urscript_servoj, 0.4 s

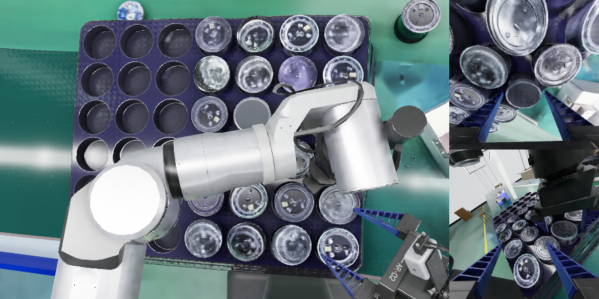R joints 35 -26 -6 -143 -89 61 -135, 208 -85 211, 46 83 -32, 73 -56 -39, 96. L joints -92 16 -77 -73 87 79 -29, 331 -91 136, -2 -3 -100, 66 -75 1, 91. Camera 299 -1 901, 7 16 -98, 0 -99 -16
servoj([0.6094, -0.4492, -0.0966, -2.4910, -1.5529, 1.0722, -2.3580]) # right
rq_move(19) # right
servoj([-1.6042, 0.2869, -1.3514, -1.2763, 1.5133, 1.3753, -0.5130]) # left
rq_move(30) # left

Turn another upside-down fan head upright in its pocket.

servoj([-1.5957, 0.2812, -1.3577, -1.2637, 1.5082, 1.3675, -0.5059]) # left
rq_move(29) # left
